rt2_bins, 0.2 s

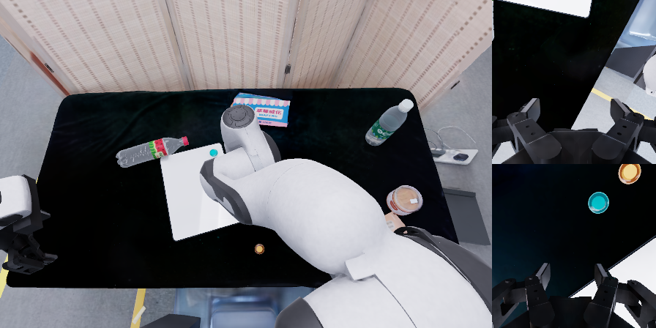R 556 32 56, 0 -3 -100, -95 32 -1, 56. L 284 409 308, -3 -2 -100, -86 -51 3, 85. Camera 245 -6 859, 39 4 -92, 8 -100 -1

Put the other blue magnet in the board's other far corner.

0 114 110 125 129 128 116 87 128 128 128 128 128 128 0
